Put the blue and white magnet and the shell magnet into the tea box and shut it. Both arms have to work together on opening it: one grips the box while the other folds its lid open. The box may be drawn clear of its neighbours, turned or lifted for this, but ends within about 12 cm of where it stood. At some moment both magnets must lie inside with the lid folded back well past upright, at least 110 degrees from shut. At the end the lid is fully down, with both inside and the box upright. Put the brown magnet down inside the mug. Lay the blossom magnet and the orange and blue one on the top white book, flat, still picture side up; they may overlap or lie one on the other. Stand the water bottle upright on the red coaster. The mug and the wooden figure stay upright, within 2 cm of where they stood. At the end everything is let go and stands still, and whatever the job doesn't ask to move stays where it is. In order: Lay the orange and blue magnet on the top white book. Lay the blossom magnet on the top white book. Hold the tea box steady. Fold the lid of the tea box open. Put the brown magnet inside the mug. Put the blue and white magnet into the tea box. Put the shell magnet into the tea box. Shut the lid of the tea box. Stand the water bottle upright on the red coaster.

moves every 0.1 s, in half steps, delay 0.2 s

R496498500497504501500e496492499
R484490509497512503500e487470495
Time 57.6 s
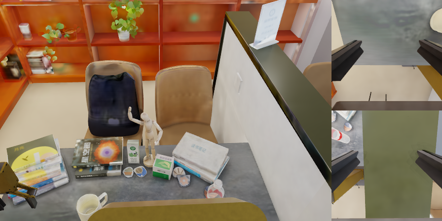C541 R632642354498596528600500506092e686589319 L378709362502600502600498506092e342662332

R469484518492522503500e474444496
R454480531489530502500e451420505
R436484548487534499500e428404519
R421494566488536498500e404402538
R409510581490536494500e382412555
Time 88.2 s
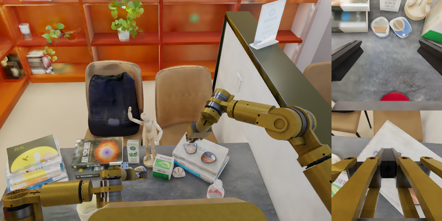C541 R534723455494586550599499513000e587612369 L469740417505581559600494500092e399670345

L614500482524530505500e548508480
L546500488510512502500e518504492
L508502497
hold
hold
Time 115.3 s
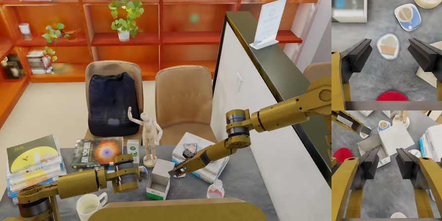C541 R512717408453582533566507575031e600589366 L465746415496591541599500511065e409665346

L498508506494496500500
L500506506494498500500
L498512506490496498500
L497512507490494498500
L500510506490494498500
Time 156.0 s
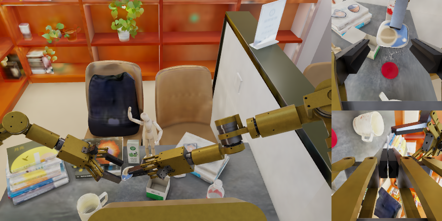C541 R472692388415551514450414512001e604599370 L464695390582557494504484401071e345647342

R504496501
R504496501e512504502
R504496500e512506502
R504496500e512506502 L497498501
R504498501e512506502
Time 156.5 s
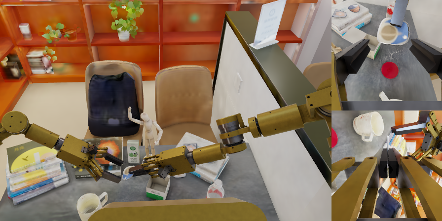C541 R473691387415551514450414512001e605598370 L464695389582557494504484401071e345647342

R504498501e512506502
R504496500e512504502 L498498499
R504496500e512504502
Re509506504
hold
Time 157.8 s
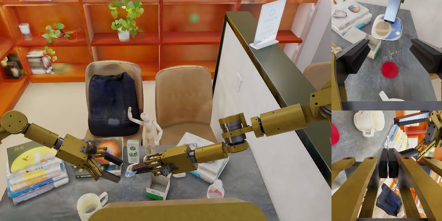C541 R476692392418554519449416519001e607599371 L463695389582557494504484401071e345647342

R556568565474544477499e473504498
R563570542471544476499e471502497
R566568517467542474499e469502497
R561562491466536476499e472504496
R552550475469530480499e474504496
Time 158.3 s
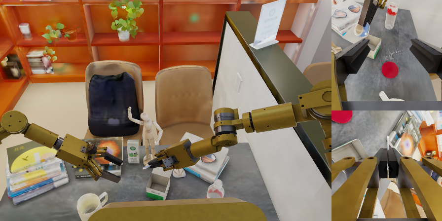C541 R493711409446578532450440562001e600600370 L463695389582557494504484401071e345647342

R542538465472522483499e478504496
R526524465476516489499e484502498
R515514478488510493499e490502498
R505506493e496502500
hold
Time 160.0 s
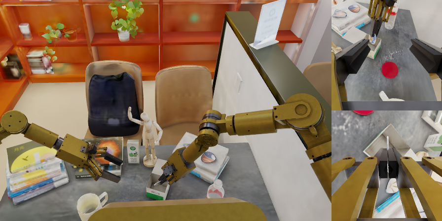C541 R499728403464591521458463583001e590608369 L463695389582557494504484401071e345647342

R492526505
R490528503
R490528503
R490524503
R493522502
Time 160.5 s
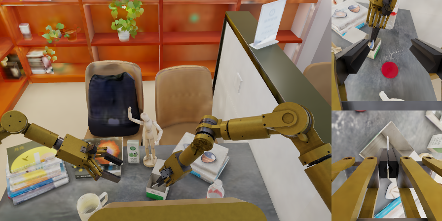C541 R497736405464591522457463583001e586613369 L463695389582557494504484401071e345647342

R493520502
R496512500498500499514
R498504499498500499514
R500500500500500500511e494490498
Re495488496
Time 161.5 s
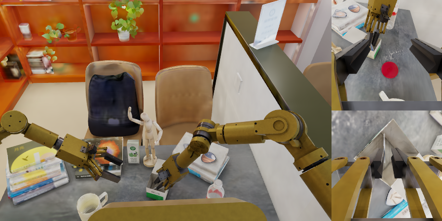C541 R495739405464591521457464583014e584616368 L463695389582557494504484401071e345647342

R510472497
R510472497
R510472495
R510474497
R506474502
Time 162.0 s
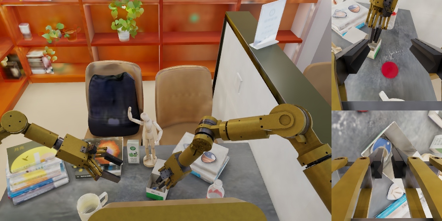C541 R498735403465591521457464583014e586611368 L463695389582557494504484401071e345647342

R501472503
R499468502
R499470502
R501478503502500501540
R499482502499500502540
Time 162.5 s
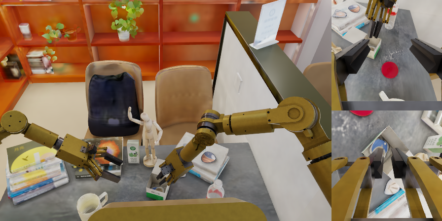C541 R498726403464591521457464583014e588605368 L463695389582557494504484401071e345647342

R499490502500500500540
R501496503500500500529e494486493
R502500501500500500517e493488495
R504500501500500500507
hold
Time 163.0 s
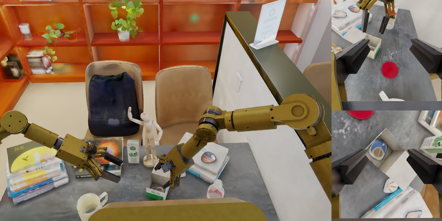C541 R498724403464591521457464583073e588602368 L463695389582557494504484401071e345647342

hold
hold
R504502501500504500500e496496499
R513510505500510500500e495496496
R524516509499516497500e495494496
R536522512499522497500e495494496
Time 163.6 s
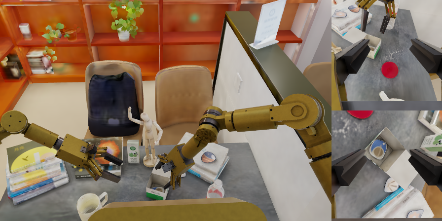C541 R499725404464591521460464584074e588602367 L463695389582557494504484401071e345647342

R542524514498526499500e495492496
R544524513498528499500e495492496
R544522513500526500500e493492495
R538518508500522500500e495492496
R531514508498518499500e495494496
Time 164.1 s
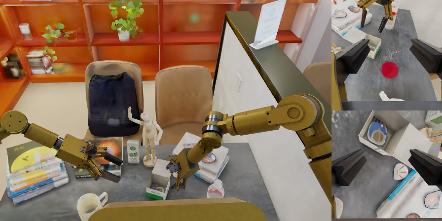C541 R510731407471591529484466593074e587600366 L463695389582557494504484401071e345647342

R518508505500510500500e497496497
R507504503e498500499
hold
hold
hold
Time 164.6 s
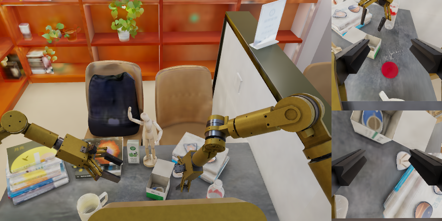C541 R515733409474591531493466594074e586599366 L463695389582557494504484401071e345647342

hold
Re502502501
R502502501499504502500e502502501
R503504503497510503500e498502499
R506506507497516503500e494502498
R506508511498520506500e494502498
R507512509498522506500e493504497
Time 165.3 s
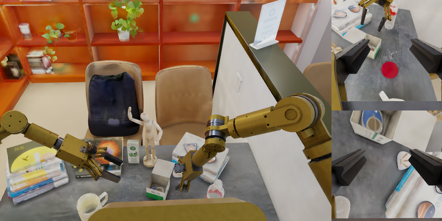C541 R515733409474591532500467594074e585599365 L463695389582557494504484401071e345647342

R511512511497526507500e491504496
R510512513498528510500e491502496
R511514515498530510500e489504496
R511516511496532511500e487506495
R511514511496534511500e487506495
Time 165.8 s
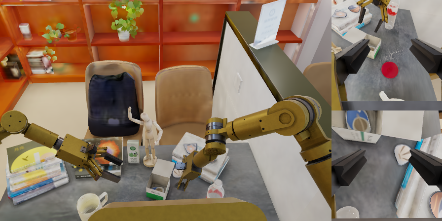C541 R517736413475590536524470592074e583599365 L463695389582557494504484401071e345647342

R510514513496532511500e487506495
R511514511495532513500e487504495
R513514511495534513500e487504495
R509512510497532514500e487506495
R507512509497532514500e487506495
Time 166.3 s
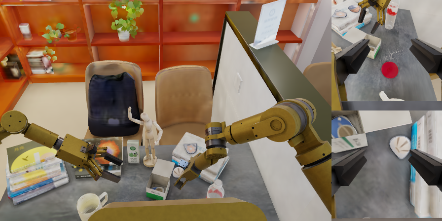C541 R520739416477589540559480579074e580601363 L463695389582557494504484401071e345647342

R508512507495530513500e487506495
R508512507495528513500e487504495
R509510505496524511500e489504496
R507510505496522509500e489504496
R505508504496522509500e491504496
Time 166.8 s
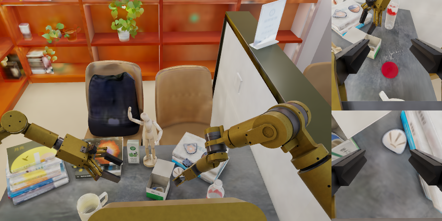C541 R522742419477587543579491561074e577602362 L463695389582557494504484401071e345647342

R504508501496518509500e493504497
R504506501497512507500e494502498
R504504501499510504500e496502499
R502502501499506502500e498502499
Re500500500
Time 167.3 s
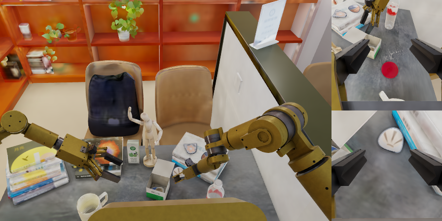C541 R523743420477587544588499547074e575602361 L463695389582557494504484401071e345647342

hold
hold
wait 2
R502500501499502502460
R500500500500500500460
R500500500500500500460
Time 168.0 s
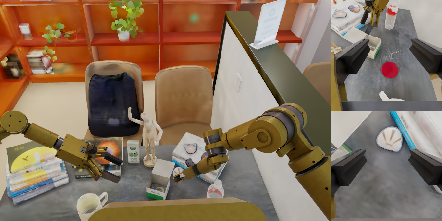C541 R523744420477587544589500546068e574602361 L463695389582557494504484401071e345647342

R500500500499500502460
R502500501500500500473
R500500500500500500490
hold
hold
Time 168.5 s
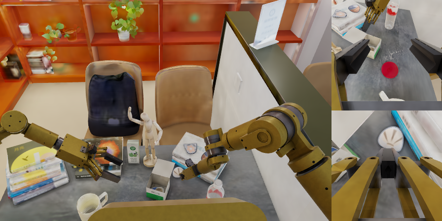C541 R523744420477587544589500546000e575603362 L463695389582557494504484401071e345647342

hold
R496504511
R492510521
R491514522
R491514522
R491514522
R491514522e527540519
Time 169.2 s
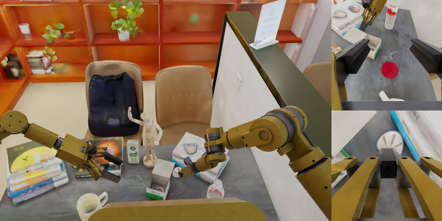C541 R521745424477587544588499547000e578607364 L463695389582557494504484401071e345647342

R491514522e526542516
R492514521
R496516511
R499518502
R501516498
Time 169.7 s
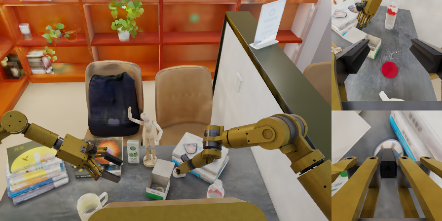C541 R519749430477587544588500547000e582616367 L463695389582557494504484401071e345647342

R501512498
R501508498
R500506500
R504504489
R509504476496500499500
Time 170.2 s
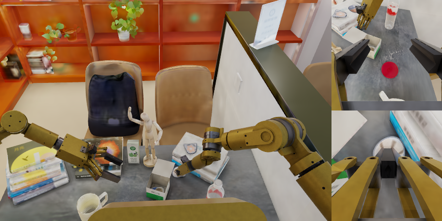C541 R519751430476586544589501546000e583619368 L463695389582557494504484401071e345647342

R511502472e506490502
R511502472496502499500
R510502469495500496500
R510502474
R500500500500500500500
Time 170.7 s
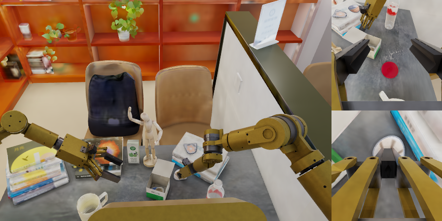C541 R520751427477587544589500546000e583616367 L463695389582557494504484401071e345647342

R500500500500500500500
R509512478
R502504490
R503512486
R499504502
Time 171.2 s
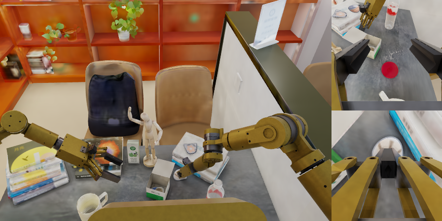C541 R521751425478588543589501545000e583616367 L463695389582557494504484401071e345647342

hold
hold
hold
R501492498
R501482498
R496486511
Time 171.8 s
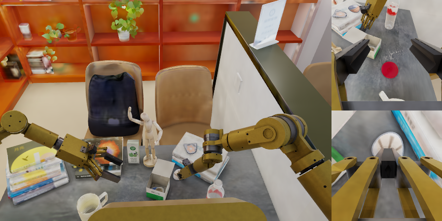C541 R521751425478588542589500546000e583616367 L463695389582557494504484401071e345647342

R489494524504498501500
R487498527
R494500517
R498506506
R500512500
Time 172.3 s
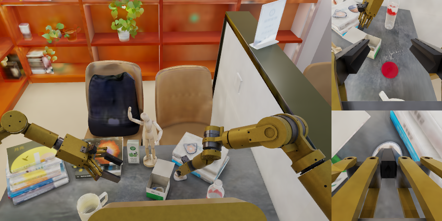C541 R520749428478588543588499547000e584617368 L463695389582557494504484401071e345647342

R500510500
R501508498
R501506498
R501506498
R504506489
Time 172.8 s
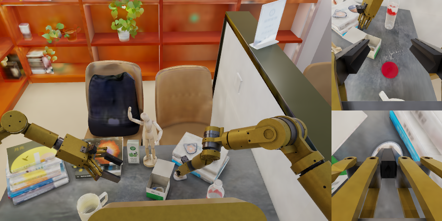C541 R520751429478587543589500546000e584619368 L463695389582557494504484401071e345647342

R509504476496500499500
R508500479
R500500500500500500500
R500500500500500500500
R507510481
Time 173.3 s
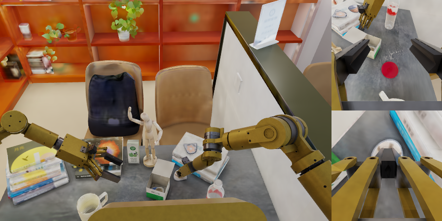C541 R520751428478587543589500546000e584618368 L463695389582557494504484401071e345647342

R500502494
hold
hold
R501498498
R503496499
R501496496
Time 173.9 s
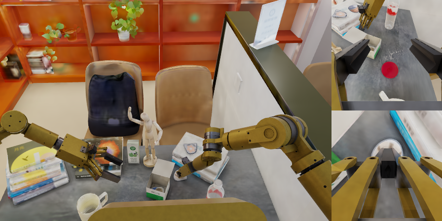C541 R520751427478588543589500546000e584618368 L463695389582557494504484401071e345647342

R502498494
hold
R501500498
R501500496
R502500494498500499500
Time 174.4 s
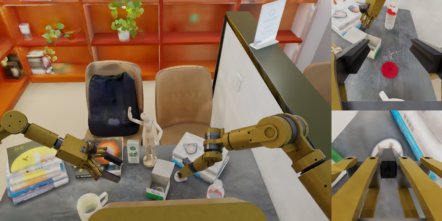C541 R521751426478588542589501546000e584617368 L463695389582557494504484401071e345647342

R501500496
R499498497
R499498497
R501500496
R501500496
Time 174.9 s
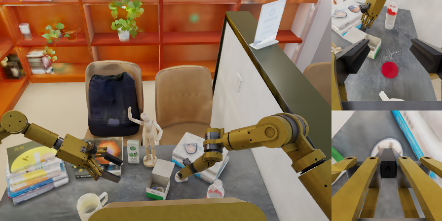C541 R522751425479588541589500546000e584616368 L463695389582557494504484401071e345647342

R501500496499500497500
R501498496
R500498496
R500500496
Re507504503
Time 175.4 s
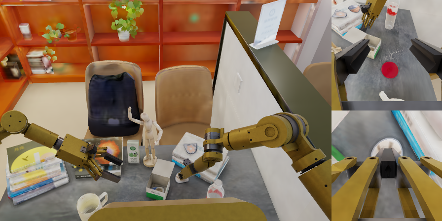C541 R523751424480589541589499545000e583616368 L463695389582557494504484401071e345647342

Re509504504
hold
hold
hold
hold
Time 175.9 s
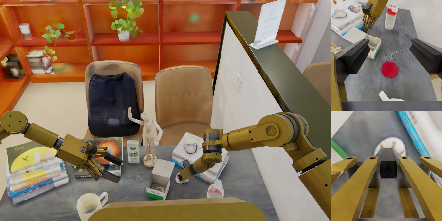C541 R522751422479589541589500546000e584616368 L463695389582557494504484401071e345647342

hold
R501498496
R503498493498500499500
R505500487496500499500
R507500481
R507500481496500499500
R506500483
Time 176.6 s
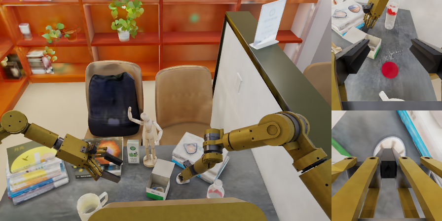C541 R523751421480590540589500545000e584615368 L463695389582557494504484401071e345647342

R504498484
R505498487498498499500
R505500487
R504500489
R502498494
